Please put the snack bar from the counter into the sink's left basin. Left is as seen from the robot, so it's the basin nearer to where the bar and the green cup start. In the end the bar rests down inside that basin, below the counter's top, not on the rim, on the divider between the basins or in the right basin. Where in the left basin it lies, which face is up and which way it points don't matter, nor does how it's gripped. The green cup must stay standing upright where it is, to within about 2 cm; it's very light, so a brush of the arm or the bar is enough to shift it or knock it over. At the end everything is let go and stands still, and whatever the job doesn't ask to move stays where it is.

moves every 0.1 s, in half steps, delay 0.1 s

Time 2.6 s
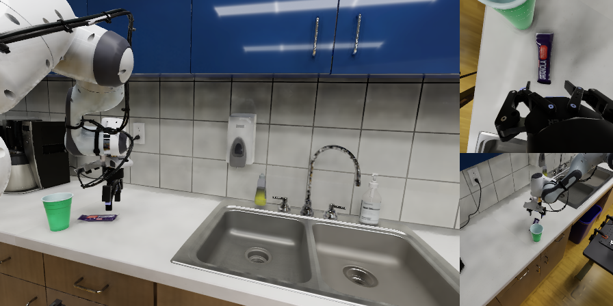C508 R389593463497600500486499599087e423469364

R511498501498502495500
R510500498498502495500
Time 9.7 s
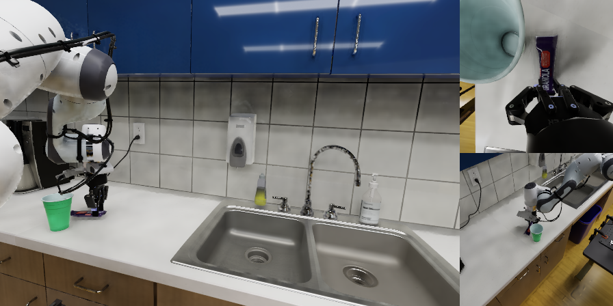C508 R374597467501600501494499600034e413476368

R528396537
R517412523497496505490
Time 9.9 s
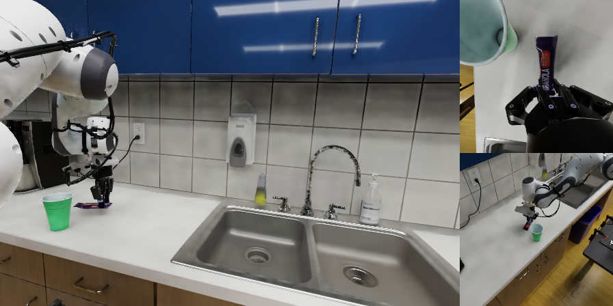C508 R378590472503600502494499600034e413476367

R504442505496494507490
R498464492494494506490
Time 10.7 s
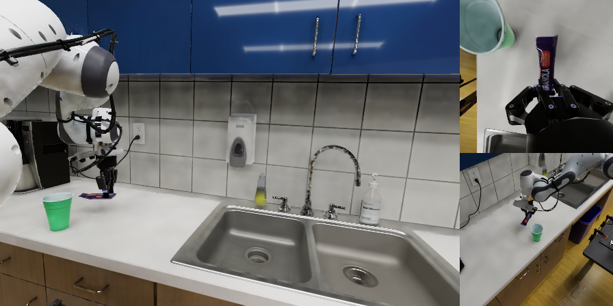C508 R378584473501600500493500600034e414475367

R502488492
R504496493
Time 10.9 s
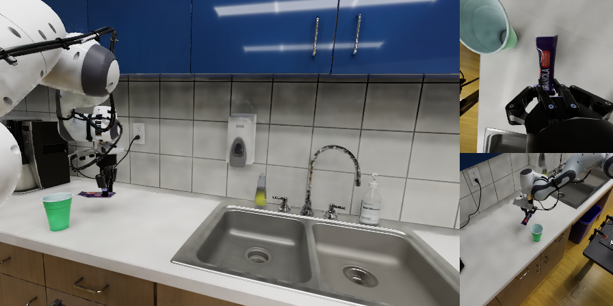C508 R378582473500600500492500600034e414474367

R501502494
R501506494
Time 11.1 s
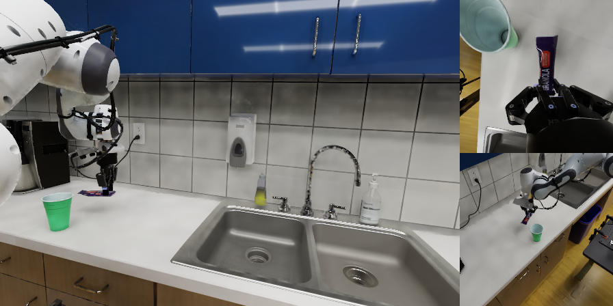C508 R378582473500600499492501600034e414474366

R499504497
hold
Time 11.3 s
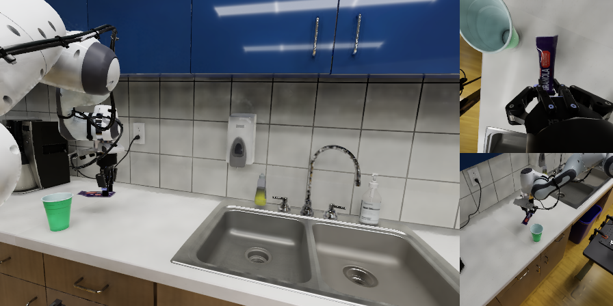C508 R378582472500600499492501600034e414474366

hold
hold
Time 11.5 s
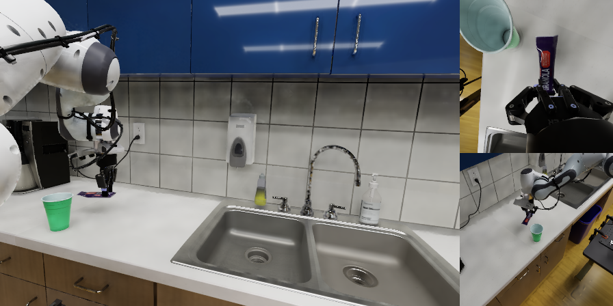C508 R378582472500600499492501600034e414474366

hold
hold
hold
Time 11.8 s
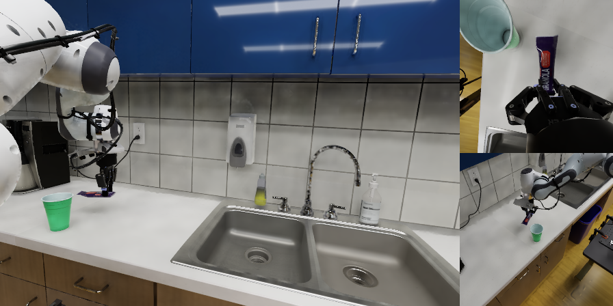C508 R379582472500600499492501600034e415473366

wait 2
R517494498
R535486494
R579470483
R616454473
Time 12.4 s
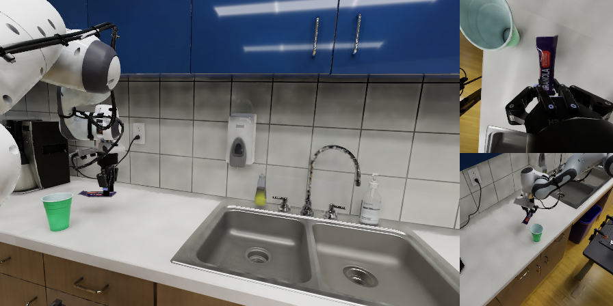C508 R382581472500600499493501600034e416471365

R647448463
R665444454
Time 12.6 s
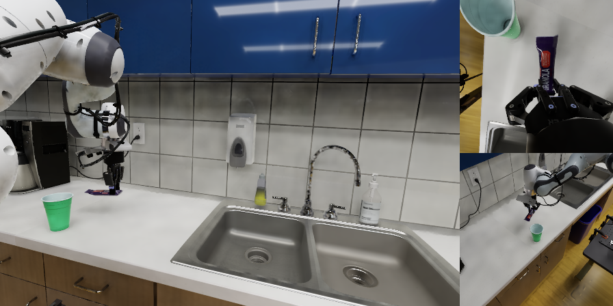C508 R392578470500600499493501600034e420467363

R670452448
R668458444
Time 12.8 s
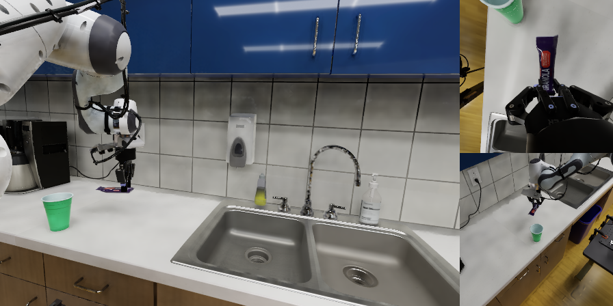C508 R406574467500600499494501600034e425462359

R665470445
R664478447
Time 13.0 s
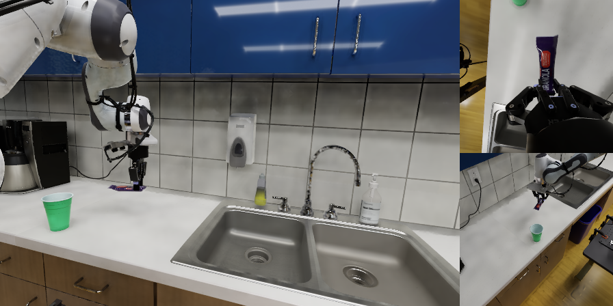C508 R419571464500600498494502600034e430458355

R662486450
R663492453
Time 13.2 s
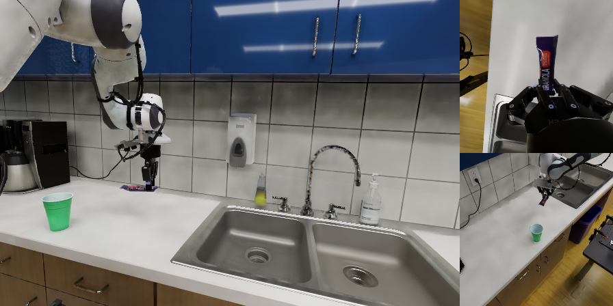C508 R432570460500600498494502600034e434455352

R663496458
R662500459
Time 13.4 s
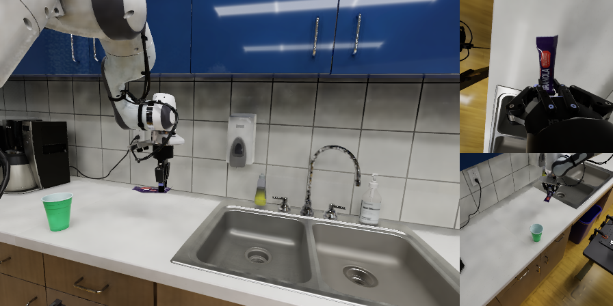C508 R446570456500600498494502600034e437453349

R663504462
R661506466504496500490
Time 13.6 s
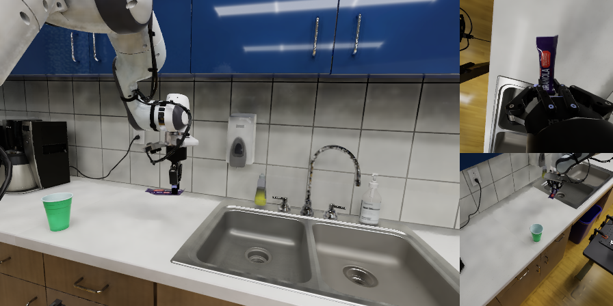C508 R459570452500600498494502600034e441452347

R660512467504496500490
R661516470504496500490
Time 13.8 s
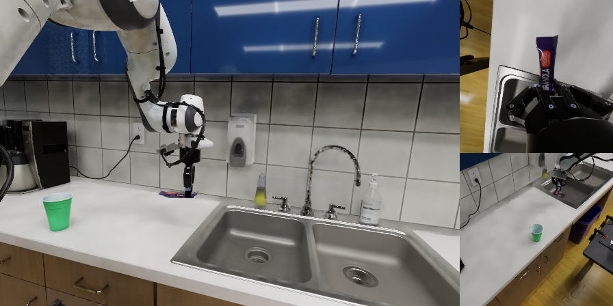C508 R472571448500600498494502600034e445452346

R660528472
R660540476
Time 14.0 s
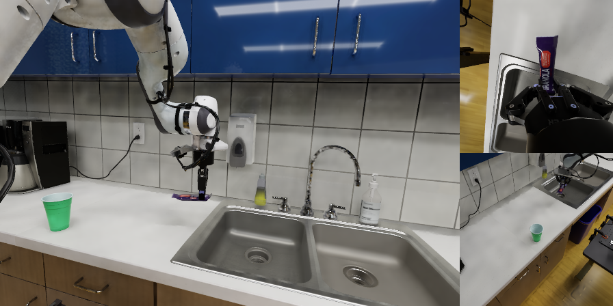C508 R484571444500600499494501600034e448452344

R658562484
R656580492
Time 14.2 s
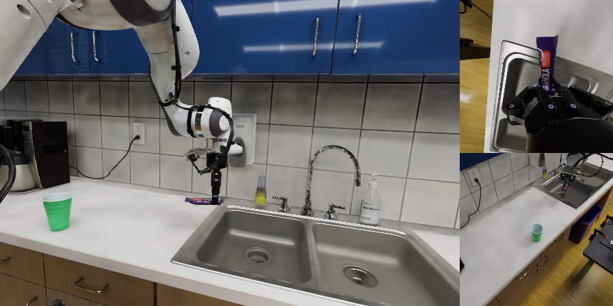C508 R496574439500600499494501600034e452454343

R642610501
R632632507
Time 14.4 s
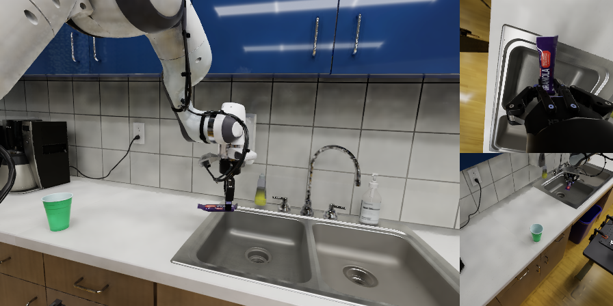C508 R507579436500600499495501600034e457458344

R608654514
R589668520
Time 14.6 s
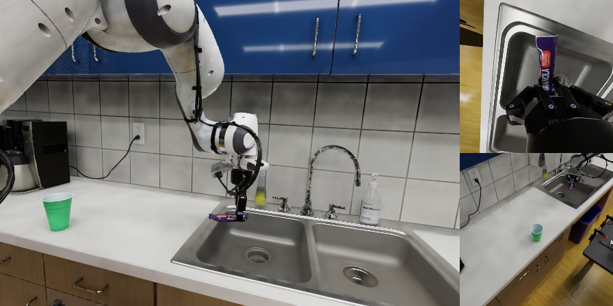C508 R516589434499600499495501600034e462464347

R566668526
R550662529503494499490
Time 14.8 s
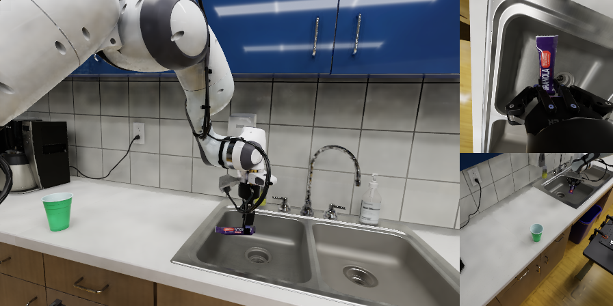C508 R521600433499600499495501600034e466471349

R538648531501494498490
R531634532502494496490
